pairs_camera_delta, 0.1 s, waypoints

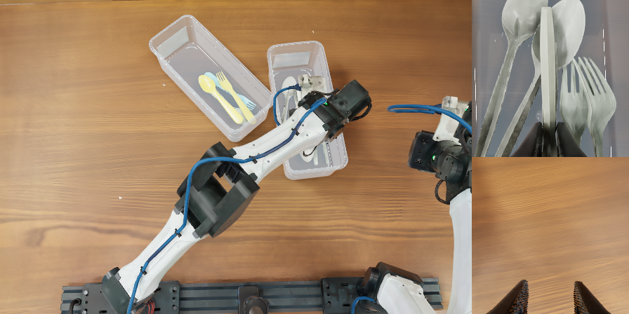R 373 -20 774, 15 -22 96, 97 21 -11, 30. L 164 -88 943, -4 -17 98, 100 -8 3, 10. Camera 903, 0 -31 -95

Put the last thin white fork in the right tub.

R: position x=+0 y=+0 z=+0 rotation rx=-0.5 ry=+0.3 rz=-0.1 grip=+1 | L: position x=-9 y=-17 z=-9 rotation rx=+3.6 ry=-0.7 rz=-1.7 grip=-10
